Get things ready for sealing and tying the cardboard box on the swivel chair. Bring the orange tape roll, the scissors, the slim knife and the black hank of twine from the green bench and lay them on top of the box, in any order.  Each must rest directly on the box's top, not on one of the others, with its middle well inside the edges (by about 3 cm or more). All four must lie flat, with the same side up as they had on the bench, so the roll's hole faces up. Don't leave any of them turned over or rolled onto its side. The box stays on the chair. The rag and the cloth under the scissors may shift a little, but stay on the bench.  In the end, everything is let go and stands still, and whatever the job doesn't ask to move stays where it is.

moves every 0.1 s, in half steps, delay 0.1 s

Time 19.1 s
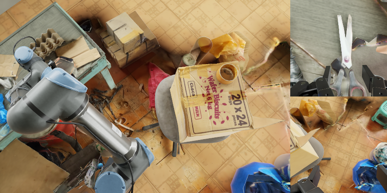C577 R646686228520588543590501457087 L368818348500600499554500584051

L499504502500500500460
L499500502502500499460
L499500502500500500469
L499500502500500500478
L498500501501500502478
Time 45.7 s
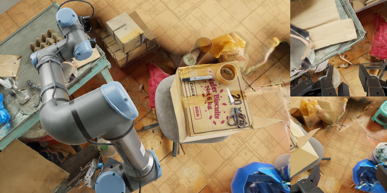C577 R646686228520588543590501457087 L409782365500600500592500538041

L325570426499438498500
L325574408499436498500
L276594371500416500500
L320582376500430500500
L359566390500442500500
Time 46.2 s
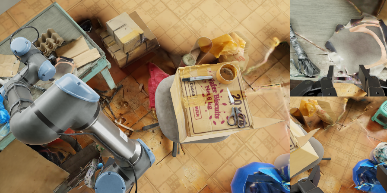C577 R646686228520588543590501457087 L367799343500600501559500580041

L400550413500458500500
L442532443498474499500
L477516475498490499500
L494508493
hold
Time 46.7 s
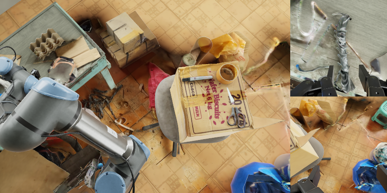C577 R646686228520588543590501457087 L354806331500600500542500591041

hold
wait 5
L498512501500492500500
L498524501500486500500
L498532499501480502500
L498532499501488502500
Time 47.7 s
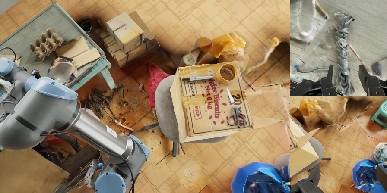C577 R646686228520588543590501457087 L353810331500600500536500593041

L501532498
L502534499
L502534499
L502536499
L502526499
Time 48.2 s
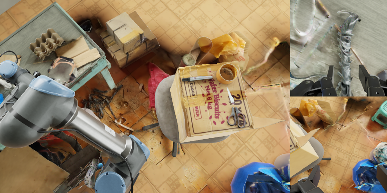C577 R646686228520588543590501457087 L353817331500600500534500594041

L502520499
L500510500500500500460
L502508499499500498460
L500502500499500498462
L500502500502500499479
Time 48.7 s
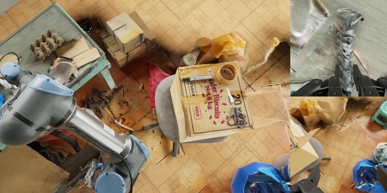C577 R646686228520588543590501457087 L353820331500600500534500594019

L502500499502500499485
L502500499500500500485
L504488499498500499485
L502476499
L501466502
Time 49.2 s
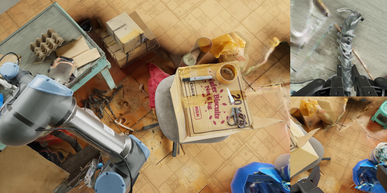C577 R646686228520588543590501457087 L354819330501600499534500594017

L499462502
L499462502
L501462502
L501462502
L501464502
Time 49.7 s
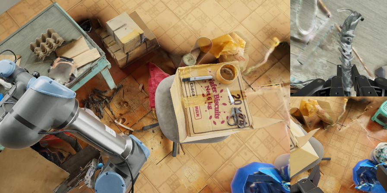C577 R646686228520588543590501457087 L353811331500600499534500594017

L501476502
L499488502
L499494502
L499496502
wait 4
L508494506
L528484526502504499490
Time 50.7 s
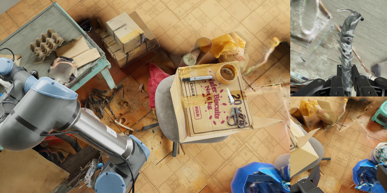C577 R646686228520588543590501457087 L354808331500600499534500594017

L560468555502510499490
L598452582500516500490
L637434602500522500490
L669416617500526500490
L706402621500530500490
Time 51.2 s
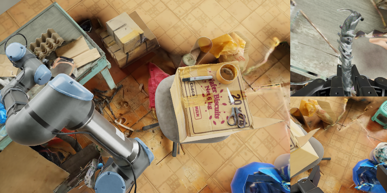C577 R646686228520588543590501457087 L377796349500600500546500589017

L742392616500532500490
L774384599500534500490
L683424557500522500490
L699418541500524500490
L736406525500530500490
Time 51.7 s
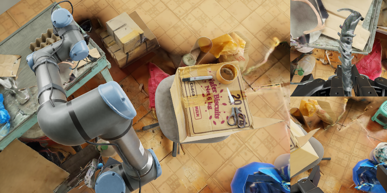C577 R646686228520588543590501457087 L424776368500600499563500577017

L714416520500526500490
L716414495500526500490
L744402469500530500490
L717412469500528500490
L707414445500526500490
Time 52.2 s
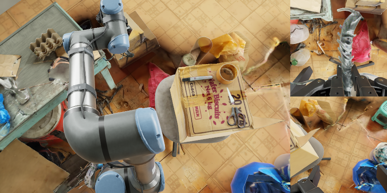C577 R646686228520588543590501457087 L482752367500600500581500559017

L723408414500530500490
L701418422502526499490
L680422405502526499490
L683418377500526500490
L662428387498526501490
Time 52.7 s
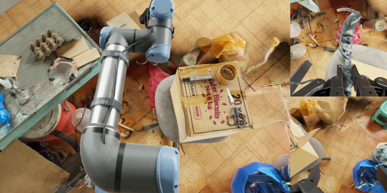C577 R646686228520588543590501457087 L525734346500600500591500541017

L634432382500522500490
L630430364500524500490
L663408312500532500490
L628420326500528500490
L595434344500524500490
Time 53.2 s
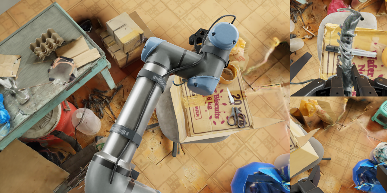C577 R646686228520588543590501457087 L556716313500600500598500522017

L569448370500520500490
L545462403500516500490
L526478441500508500490
L510490475
L502498493
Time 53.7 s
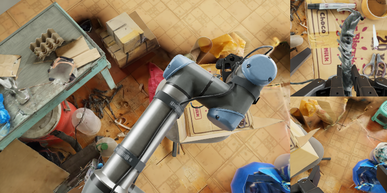C577 R646686228520588543590501457087 L567708293500600500599500512017

hold
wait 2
L501520504
L504570507
L506632509
L503670503
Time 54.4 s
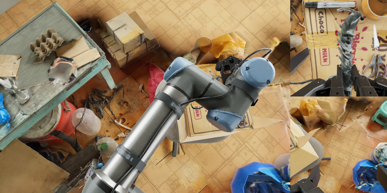C577 R646686228520588543590501457087 L567719294500600500599500512017

L497664495
L494618491
L494558493
L499516498
hold
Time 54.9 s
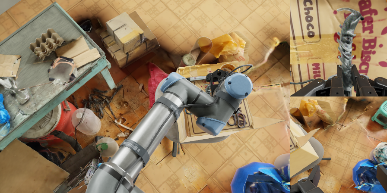C577 R646686228520588543590501457087 L567741293500600500599500512017

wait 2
L500504500
L500506500
L500506500
L500508500
L500508500
L500508500
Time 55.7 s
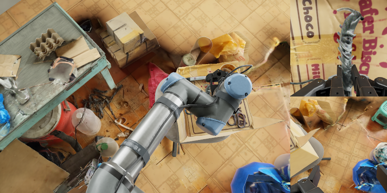C577 R646686228520588543590501457087 L567742293500600500599500512017

L500506500
L500504500500502500540
L500502500500502500540
L500502500500500500540
L500502500500500500527
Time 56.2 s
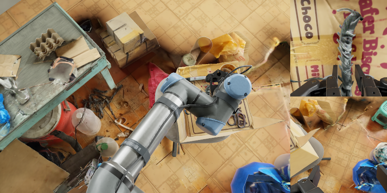C577 R646686228520588543590501457087 L567743293500600500599500511042

L500502500500500500514
hold
hold
hold
L501482502
L504438507
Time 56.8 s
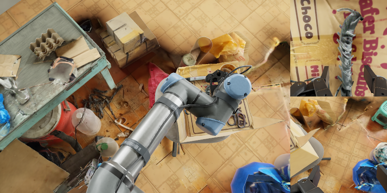C577 R646686228520588543590501457087 L567743293500600500599500511056

L509378512
L507330511
L500316500
L494334491
L491386490
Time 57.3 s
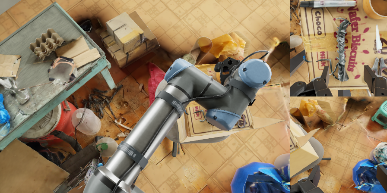C577 R646686228520588543590501457087 L568714294500600500599500511056

L494444493
L497484497
L500494500
L500496500
L500496500
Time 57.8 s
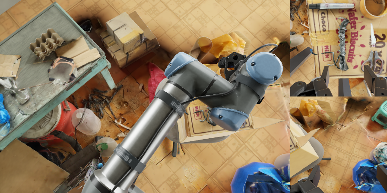C577 R646686228520588543590501457087 L567704293500600500599500511056

hold
hold
hold
hold
hold
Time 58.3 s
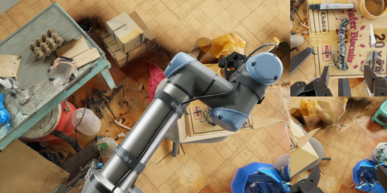C577 R646686228520588543590501457087 L567703293500600500599500511056

hold
hold
hold
hold
hold
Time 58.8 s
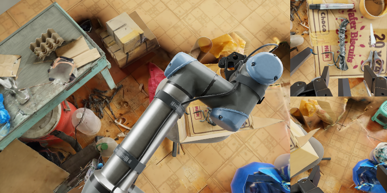C577 R646686228520588543590501457087 L567703293500600500599500511056

done
